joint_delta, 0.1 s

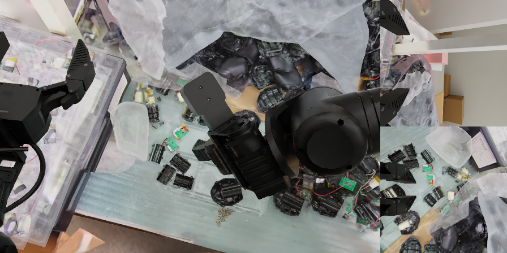R joints -89 -33 115 -121 -128 16 -57, 364 -5 49, 31 19 -93, 55 -84 1, 29. L joints 7 9 14 -156 12 70 -10, 480 242 257, 95 -13 -29, -14 -99 -1, 108. Camera 175 44 750, 30 -1 -95, -4 -100 0

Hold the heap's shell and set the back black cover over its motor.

R534577468541416429420502
